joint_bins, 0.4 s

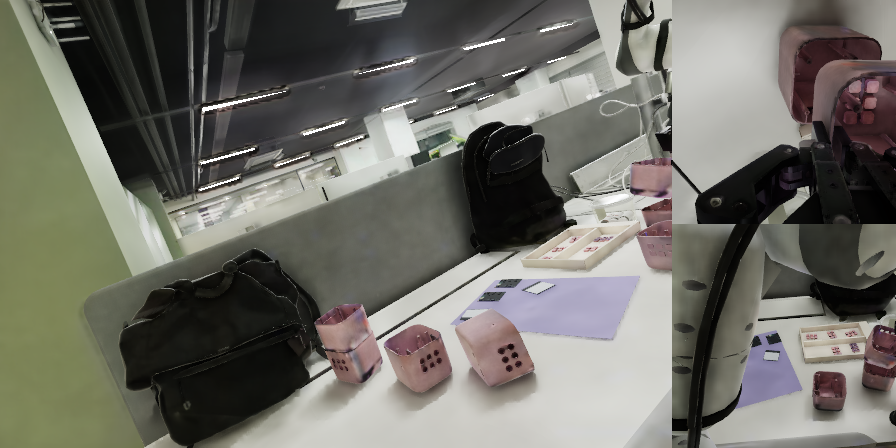R joints -49 27 -3 -109 29 133 -58, 432 -461 174, 25 18 -95, 22 95 24, 4. Camera -83 600 399, 95 -30 -7, -31 -88 -36

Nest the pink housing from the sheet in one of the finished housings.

128 136 128 133 130 131 126 0
